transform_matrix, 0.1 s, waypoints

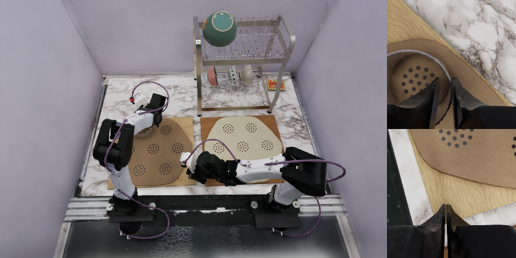R 120 53 56, 19 75 -63, 97 -25 0, 0. L 411 272 55, 54 49 -69, 69 -72 2, 20. Camera -165 40 972, 50 0 -87, -1 -100 0
right matrix: 0.160 0.968 0.193 0.120 0.610 -0.251 0.752 0.053 0.776 -0.003 -0.630 0.056; gripper: 0.000
left matrix: 0.483 0.692 0.537 0.411 0.488 -0.722 0.491 0.272 0.727 0.024 -0.686 0.055; gripper: 0.020

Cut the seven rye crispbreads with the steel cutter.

right matrix: 0.158 0.967 0.202 0.120 0.604 -0.256 0.755 0.053 0.781 0.002 -0.624 0.057
left matrix: 0.565 0.686 0.458 0.397 0.514 -0.727 0.455 0.270 0.645 -0.022 -0.764 0.053; gripper: 0.042
